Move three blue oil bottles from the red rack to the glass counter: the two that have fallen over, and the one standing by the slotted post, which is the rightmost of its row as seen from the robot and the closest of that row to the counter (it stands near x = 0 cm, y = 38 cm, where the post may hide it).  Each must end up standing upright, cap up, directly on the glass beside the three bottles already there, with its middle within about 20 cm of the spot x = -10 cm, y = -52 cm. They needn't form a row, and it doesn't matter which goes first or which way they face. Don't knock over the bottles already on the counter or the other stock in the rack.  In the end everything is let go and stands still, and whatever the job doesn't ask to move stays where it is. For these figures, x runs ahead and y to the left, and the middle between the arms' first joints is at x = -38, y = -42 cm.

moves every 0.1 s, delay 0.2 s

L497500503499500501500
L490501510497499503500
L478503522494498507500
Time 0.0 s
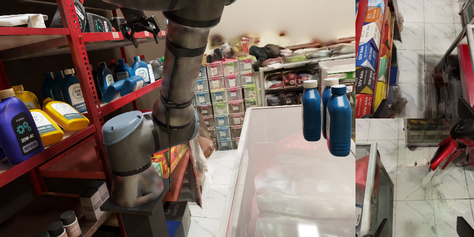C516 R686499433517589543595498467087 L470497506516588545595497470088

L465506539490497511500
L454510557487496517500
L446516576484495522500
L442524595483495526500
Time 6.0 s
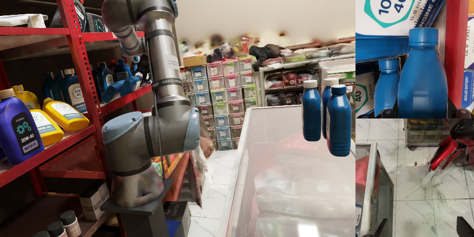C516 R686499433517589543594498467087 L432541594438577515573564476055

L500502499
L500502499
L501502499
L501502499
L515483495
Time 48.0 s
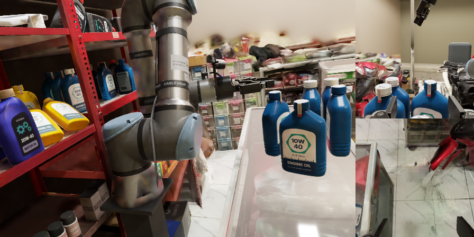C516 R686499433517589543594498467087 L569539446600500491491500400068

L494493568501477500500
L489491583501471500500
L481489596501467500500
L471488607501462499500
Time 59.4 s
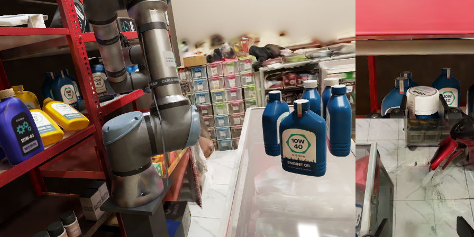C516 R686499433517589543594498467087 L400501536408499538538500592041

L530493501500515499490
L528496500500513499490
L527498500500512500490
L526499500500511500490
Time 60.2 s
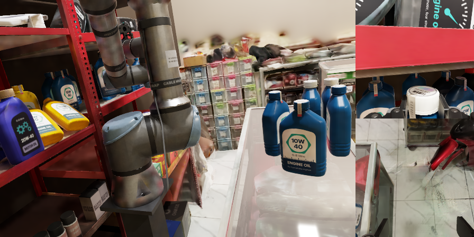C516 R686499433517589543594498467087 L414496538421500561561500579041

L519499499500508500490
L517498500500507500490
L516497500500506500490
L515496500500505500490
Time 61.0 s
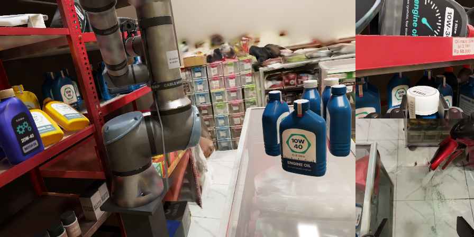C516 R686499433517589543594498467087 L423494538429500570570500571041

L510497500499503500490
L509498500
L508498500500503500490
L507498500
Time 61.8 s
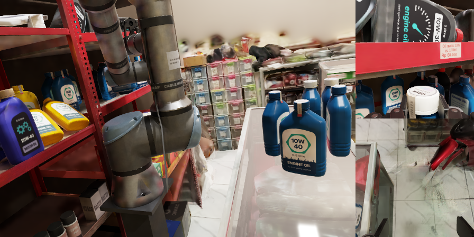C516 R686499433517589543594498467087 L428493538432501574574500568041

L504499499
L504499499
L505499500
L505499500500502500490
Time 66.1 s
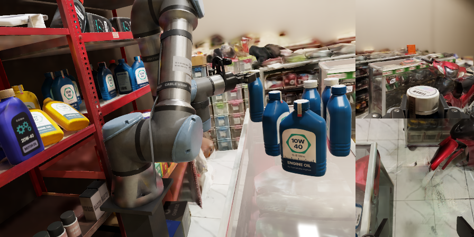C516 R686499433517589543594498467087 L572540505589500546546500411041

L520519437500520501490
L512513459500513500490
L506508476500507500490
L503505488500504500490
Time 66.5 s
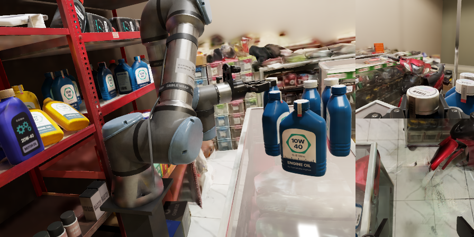C516 R686499433517589543594498467087 L581547482598500522522500402041

L501503494
L500502497
L500501498
hold
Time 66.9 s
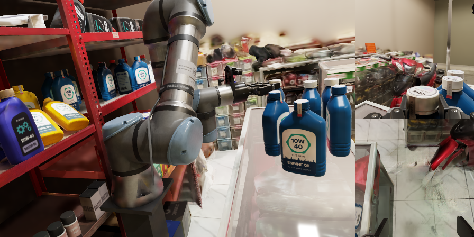C516 R686499433517589543594498467087 L583548477599500517517500401041

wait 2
L500501501
L500502501
L500503501
L500503501
L500503501
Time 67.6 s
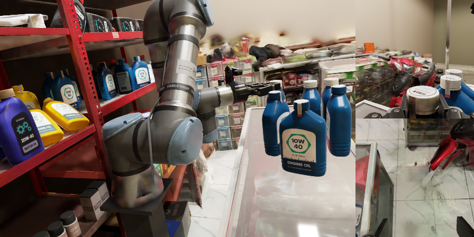C516 R686499433517589543594498467087 L583549477599500516516500401041

L500503501
L500502501
L500502501
L500503500
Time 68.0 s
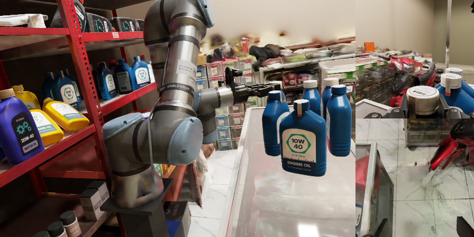C516 R686499433517589543594498467087 L583550477599500516516500401041

L500502500
L500502500
L500503500
hold
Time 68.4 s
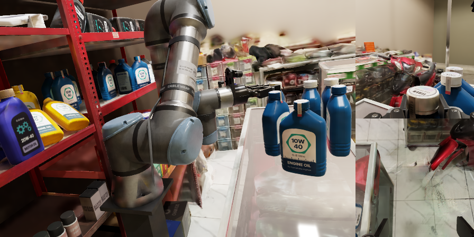C516 R686499433517589543594498467087 L583550477599500517517500401041

L500502501
L500502501
L500502501
L500500500
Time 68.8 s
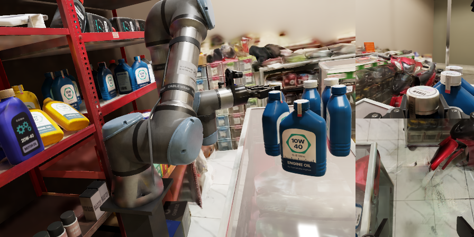C516 R686499433517589543594498467087 L583551477599500516516500401041

hold
L500499500
L500498500
L500497500
L499496500
L499496500
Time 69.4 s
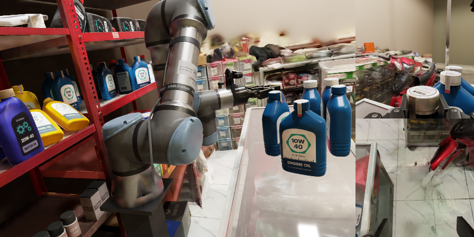C516 R686499433517589543594498467087 L583551477599500516516500401041

L499496500
L500497500501500500527
L500498500501500500527
L500498500501500500527
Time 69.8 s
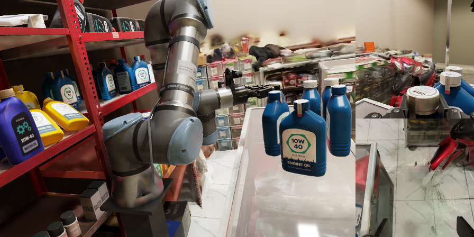C516 R686499433517589543594498467087 L582550477599500517517500401041

L500498500500500500527
L498492499500500500526
L496487499500500500508
L485471497
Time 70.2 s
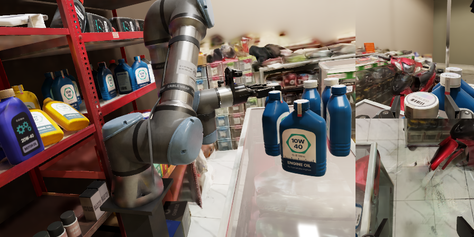C516 R686499433517589543594498467087 L582550477599500516516501401064

L475457496
L464444494500500500519
L457436493500500500519
L465450494500500500519
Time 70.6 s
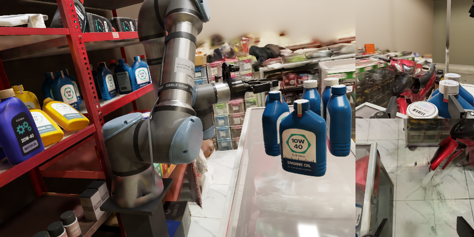C516 R686499433517589543594498467087 L579543476599500516516501401068

L475466495500500500519
L486481496500500500507
L493491498
L497497499
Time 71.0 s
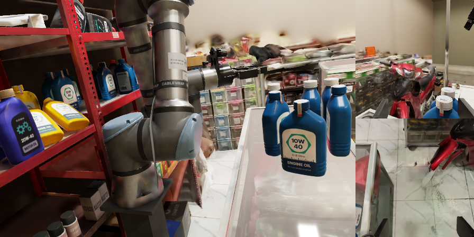C516 R686499433517589543594498467087 L571530475599500516516501401087

hold
hold
hold
hold
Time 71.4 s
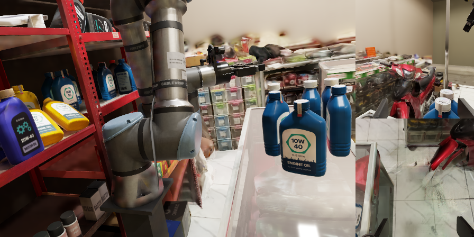C516 R686499433517589543594498467087 L569529474599500516516501401087

hold
hold
hold
hold
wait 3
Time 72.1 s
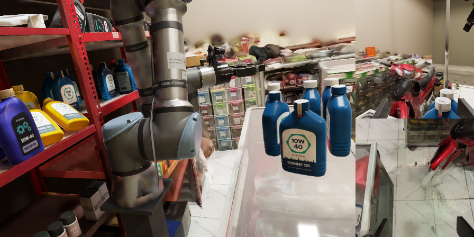C516 R686499433517589543594498467087 L570529474599500516516501401087

hold
hold
hold
hold
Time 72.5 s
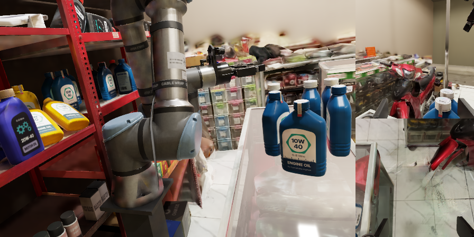C516 R686499433517589543594498467087 L570529474599500516516501401087

done
